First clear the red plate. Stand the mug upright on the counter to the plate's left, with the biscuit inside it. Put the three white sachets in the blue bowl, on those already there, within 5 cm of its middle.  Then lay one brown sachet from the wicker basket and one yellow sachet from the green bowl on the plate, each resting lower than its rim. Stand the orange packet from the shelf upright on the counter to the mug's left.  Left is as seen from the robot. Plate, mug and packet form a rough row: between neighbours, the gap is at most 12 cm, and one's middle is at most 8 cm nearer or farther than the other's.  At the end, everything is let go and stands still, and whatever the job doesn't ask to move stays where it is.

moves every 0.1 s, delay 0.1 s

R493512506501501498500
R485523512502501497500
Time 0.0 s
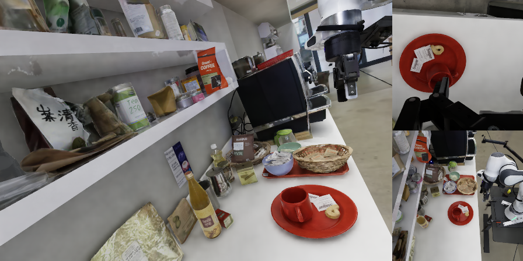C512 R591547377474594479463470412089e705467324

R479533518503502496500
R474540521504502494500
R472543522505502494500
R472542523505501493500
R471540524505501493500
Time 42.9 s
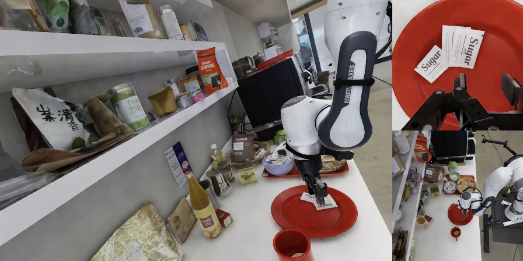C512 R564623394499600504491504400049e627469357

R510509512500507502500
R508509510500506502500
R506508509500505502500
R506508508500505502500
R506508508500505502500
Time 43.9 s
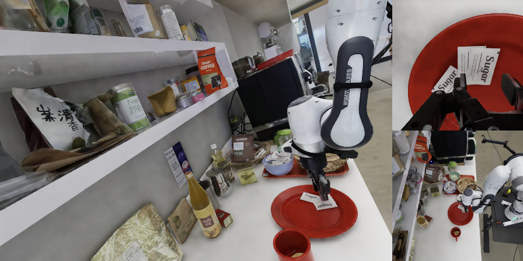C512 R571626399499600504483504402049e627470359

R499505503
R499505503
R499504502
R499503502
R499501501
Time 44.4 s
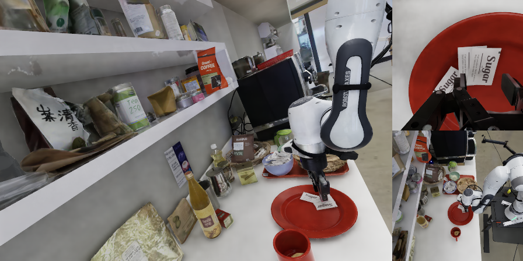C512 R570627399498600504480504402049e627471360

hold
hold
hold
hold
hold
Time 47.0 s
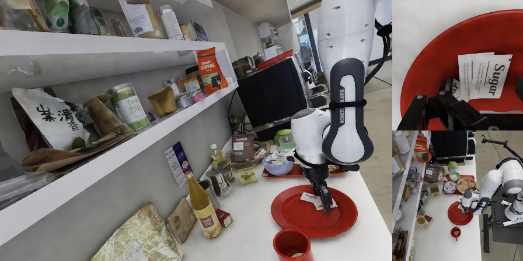C512 R570636400498600505478504403078e620477363

R500500500500501500460
R500499500500501500460
R500499500500500500460
R500499500500500500460
R500500500500500500460
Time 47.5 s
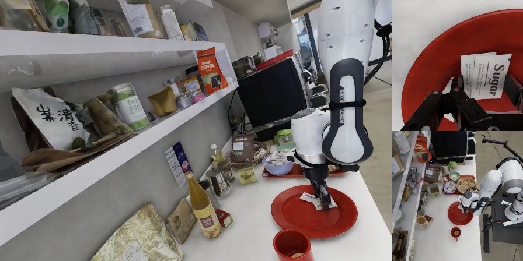C512 R570636400498600505477504403049e620477363

R502501500500500500460
R503501500500500499461
R503501500500500499461
R502501500500500499461
R502501500
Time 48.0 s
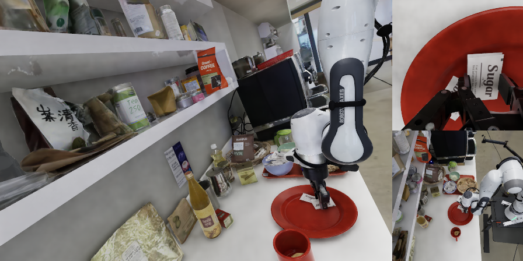C512 R570636401497600505477504403040e620476363

R502501500
R502501500
R502501500
R502501500
R502501500
R502501500
R502501500
R502501500
R502501499
R502501499
R502501499
R502487499499501500490
R502473499499503499490
R501460503499504499490
R498448506499505500490
R494441517499505501490
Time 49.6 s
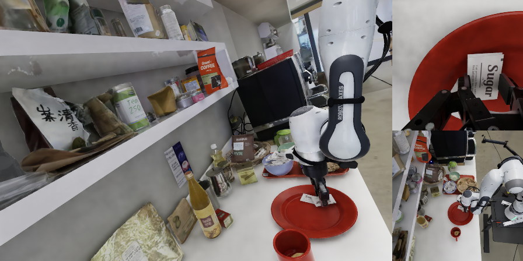C512 R571633402500600505474504404040e622475362

R492440528499506502490
R492451539499506502490
R491463545499505502490
R491474547498505501490
R492483534
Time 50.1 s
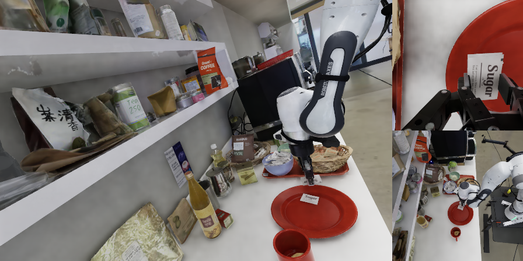C512 R570618414500600504465504406040e630469360

R490487534
R488490536498501501490
R486490543498502501490
R487492535
R487492538499501502490
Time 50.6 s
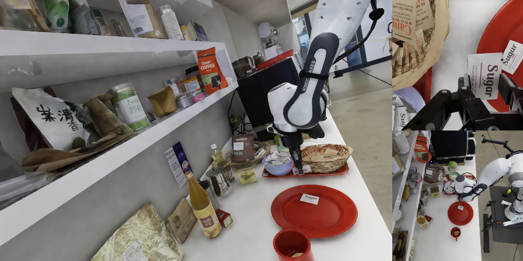C512 R570614427501600503461503408040e630471365

R486491539498501502490
R486490544498502501490
R487491535
R486491538498501502490
R485491540498501502490
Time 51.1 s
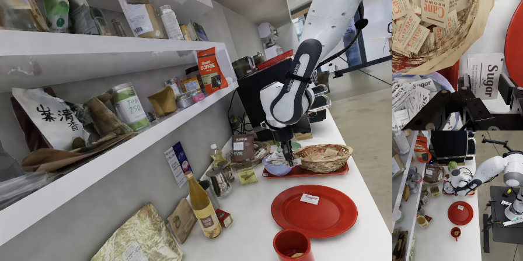C512 R568612441501600503456503410040e628474370

R485490545498502502490
R486491536
R486491538498501502490
R485492538498501502490
R485491540498501502490
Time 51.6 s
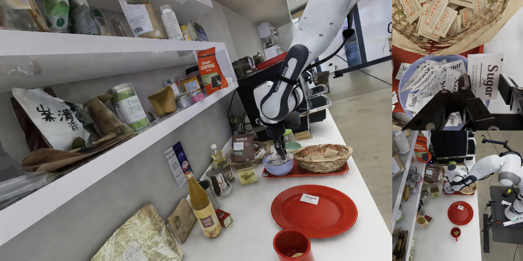C512 R567610455502600502452503412040e625479375

R486492536
R486498531498500502490
R487504525
R487507520498500502490
R488507516498500503490
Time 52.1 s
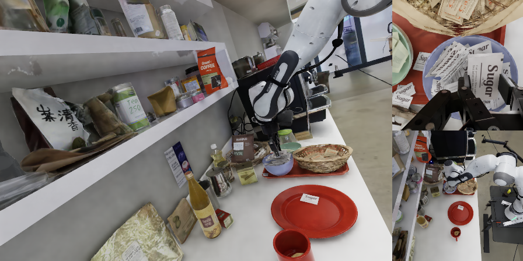C512 R566610466502600501449502414040e623485381

R488505514498499503490
R489502512498499503490
R489501511498499503490
R489500510499499503490
R490500509499499503490
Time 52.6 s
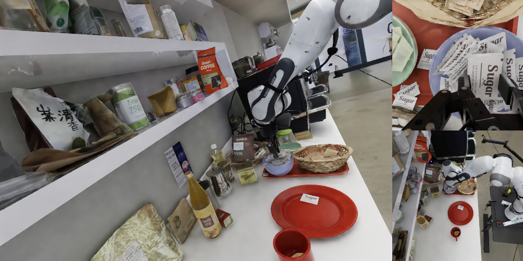C512 R565614471503600501448502415040e621489384

R490499507498498503490
R491497505498498503490
R491497503498498503490
R492497502498498503490
R492497502499498503490
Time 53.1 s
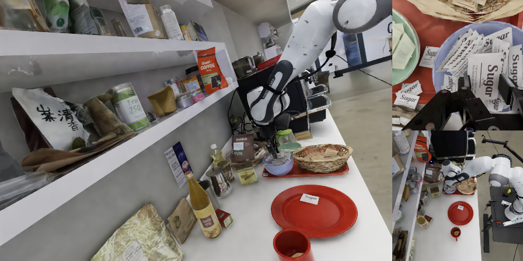C512 R565615472503600501448502415040e620491385

R492497502499498503490
R493497501499499503490
R494497500
R497497499
R499498499
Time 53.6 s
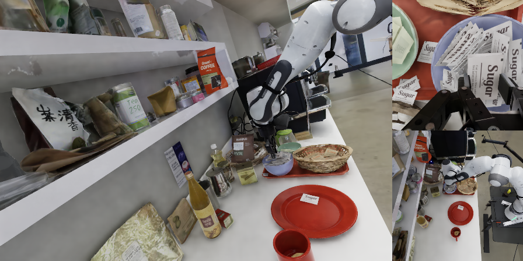C512 R563614473500600500449500414040e620492386

R500499498
hold
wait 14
R501499499500500500539
R501499499500500500539
R501499500500500500539
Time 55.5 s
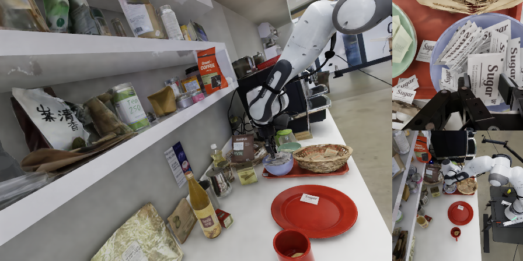C512 R562614473500600500449500414044e621492386

R500499500500500500530
R500499500500500500520
R500500500500500500511
hold
hold
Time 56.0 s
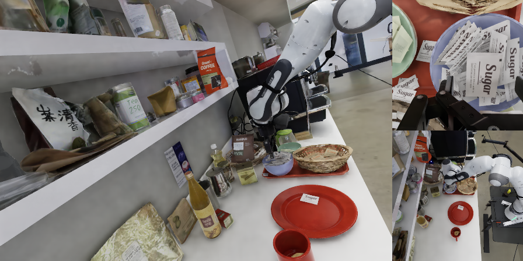C512 R563614472500600500449500414078e621491385

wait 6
R500489497500498500500
R500479493500497500500
R501480479500489500500
R503484466501481500500
R505493454501474499500
R506499449502471499500
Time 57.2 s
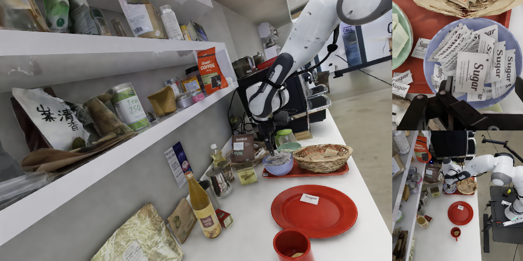C512 R562609467499600498457498410078e623487383

R505501463503478500500
R505502465504478500500
R506502464504476501500
R504501474504481501500
R504501470504479501500
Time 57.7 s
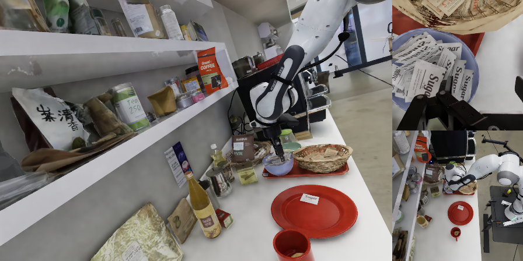C512 R563611451501600498484498401078e626480377

R503502468505476501500
R503505462505472502500
R502508458504471502500
R503511457504470502500
R503512459504470502500
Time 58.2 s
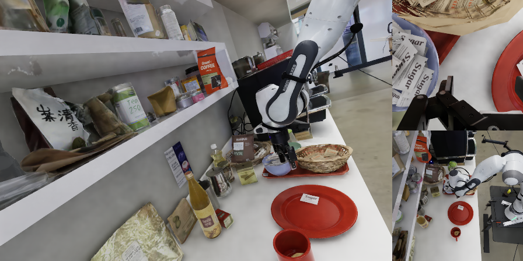C512 R564614436500600498513498401078e628475372

R502514461505470502500
R501516462505469502500
R500517466504471502500
R499517471504474502500
R498514478503478503500
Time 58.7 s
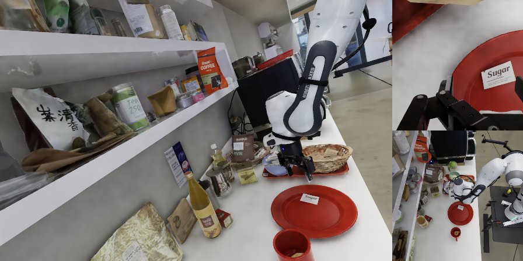C512 R566621420501600499546499411078e629473369

R497508489503484503500
R495507493503487503500
R494506496504488503500
R494507496503489503500
R493507496503490502500
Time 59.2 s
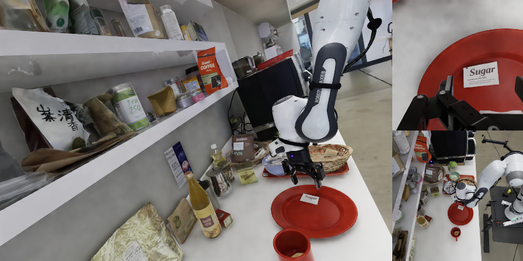C512 R567625412500600500560500420078e628473369

R493507496503491502500
R492507498503491503500
R491508498503491503500
R491509498503491503500
R491507500502493503500
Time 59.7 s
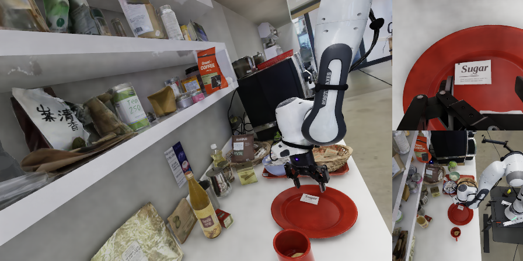C512 R567627409500600500567500426078e628473368

R490506502502495503500
R490504505502496503500
R490503506502497503500
R490503506502497502500
R490503506502497502500
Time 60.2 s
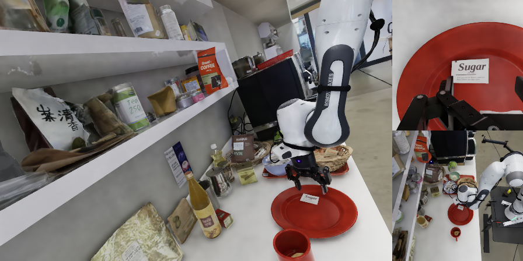C512 R567628408500600501569501428078e628474368

R492503506502498502500
R493503505
R495502504
R497501504
R498500503
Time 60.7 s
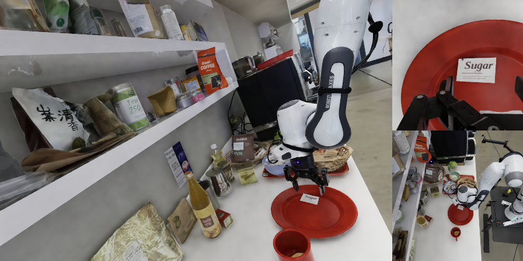C512 R565629409498600502571503430078e627474369

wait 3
R501500498
R501500498
R502500499
R502500499
R502500499
R502500499
R502499499
R502499499
R501499499
R501499499
R502499499
R502499499
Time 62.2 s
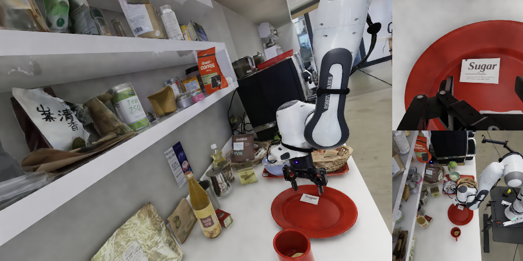C512 R565629410497600503571504429078e626475370

R499506497499500498500
R497511496498500497500
R496511497498500498500
R493514499
R493514501
R493514502499501499500
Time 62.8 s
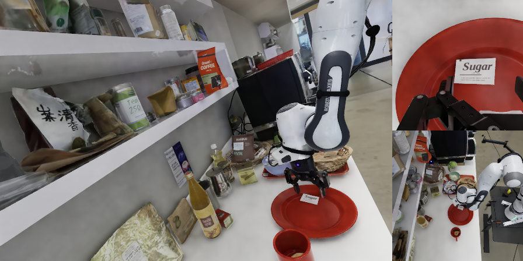C512 R566631408500600501571501429078e625476370

R492512503
R492511503
R492511503
R493512503
R493511503
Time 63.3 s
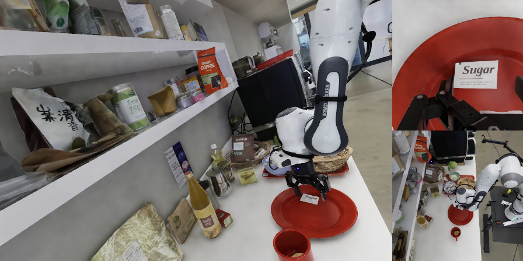C512 R566635408501600500570499429078e623478372

R493509503
R492507504
R492504504
R492503504
R492503504
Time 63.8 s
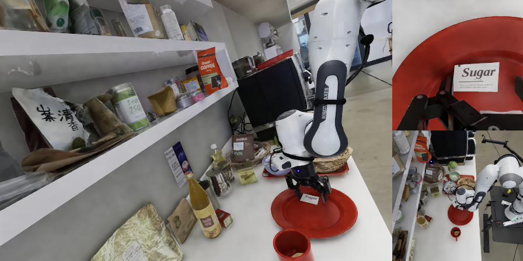C512 R566637407502600499570498429078e622480373

R493503504
R493503503
R495503502
R497502501
hold
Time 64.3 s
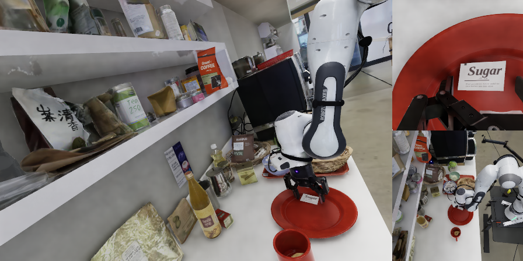C512 R564637408501600500570499429078e621481373

hold
hold
hold
R501499500500500500460
R501499500500500500460
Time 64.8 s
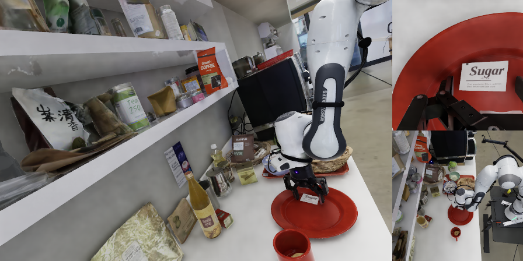C512 R564638408500600500570500429077e621481373

R501499500500500500460
R502500499500500500460
R503502498499500500460
R503502498499500500460
R503502498499500500460
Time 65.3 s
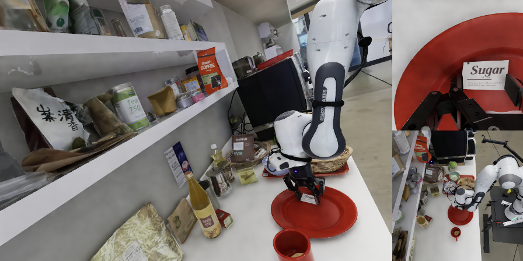C512 R563637409500600501570500429056e621480373

R503502498
R503502498
R503502498
R503502498
R503502498
R503502498
R503502498
R503502498
R503502498
R503502498
R503502498
R503502498
R503488498499506500490
R503473499499513500490
R503460502499520500490
R504449505499523499490
R506446511499525499490
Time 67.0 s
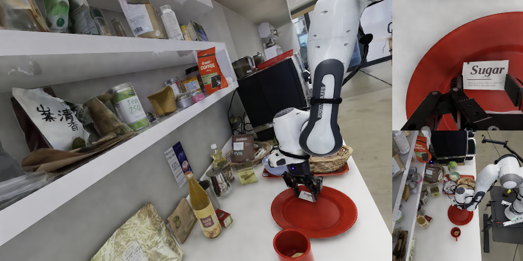C512 R562633411499600501561501421056e623479372

R507449516499526499490
R507459525498527499490
R507468532498527498490
R505479526497520498490
R502485529497519499490
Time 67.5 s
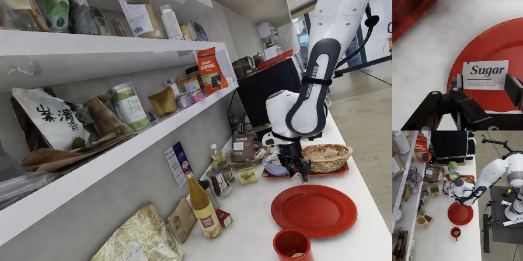C512 R563618421499600502532503405056e629472367

R500488532497519499490
R500491529497517499490
R500492535497518499490
R499494539497520499490
R498495534497518499490
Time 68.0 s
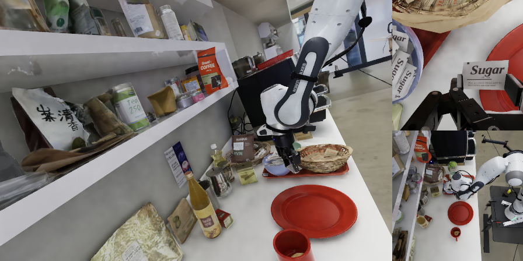C512 R564613435499600503508503400056e629474370

R498495537497519499490
R497495539496520499490
R497496534496517500490
R497495538496518500490
R498495540497520500490
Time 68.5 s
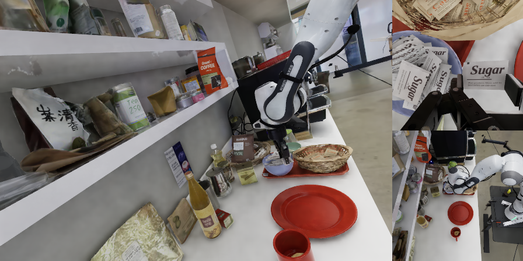C512 R565611448500600503487503401056e627477373

R498496534497518499490
R497496535497518500490
R496497533496517500490
R496498531496516500490
R497499526496513500490
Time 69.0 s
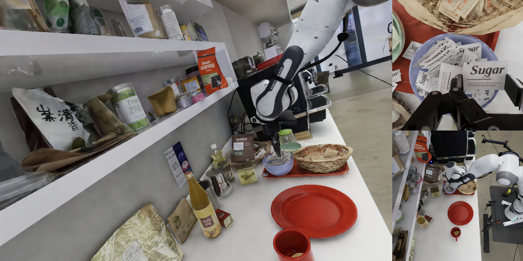C512 R565608462500600503465503406056e625481378

R497505520496510500490
R497509514496508500490
R497512510496506500490
R498512507496505500490
R498511506496505500490
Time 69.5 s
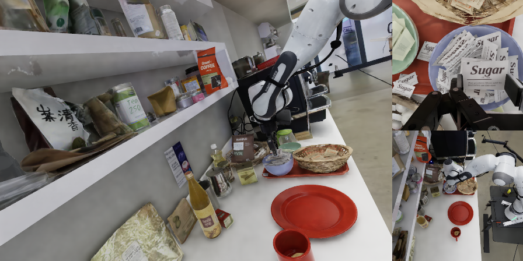C512 R564610470500600503454503411056e623486382

R499509505496505500490
R499508505496504500490
R500508505496504500490
R500506503496503500490
R500504501496502500490
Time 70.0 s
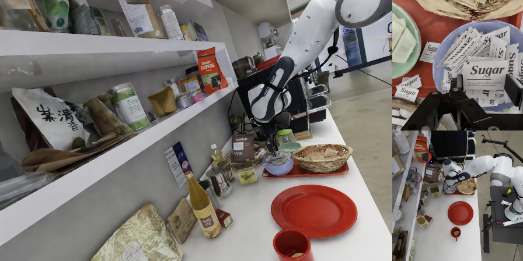C512 R564613472500600503450503413056e621489384

R499503498496501500490
R499501497496501500490
R500501497496501500490
R500501496496501500490
R500501498
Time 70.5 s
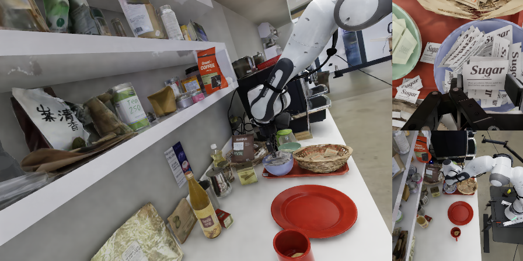C512 R564613472501600502449502414056e621490384

hold
hold
R499501499
R499500498
R499500499
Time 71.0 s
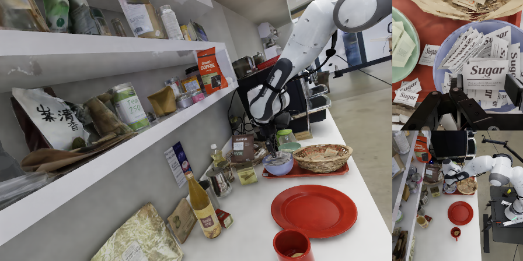C512 R564614472501600499448500414056e621490385

hold
hold
hold
hold
R501499500501499500514
R500499500501500500510
